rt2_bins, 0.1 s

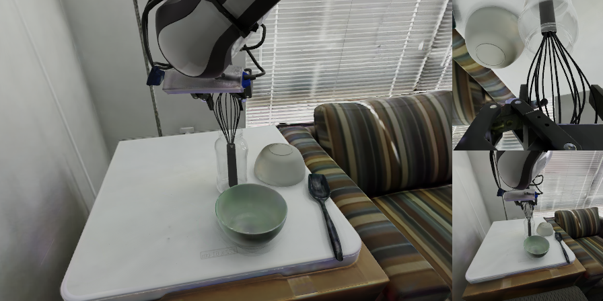R 737 92 227, 21 -45 -87, 84 53 -7, 70. Camera 311 470 448, 65 -56 -51, -67 -74 -4

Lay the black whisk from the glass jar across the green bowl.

0 131 126 146 128 128 128 168
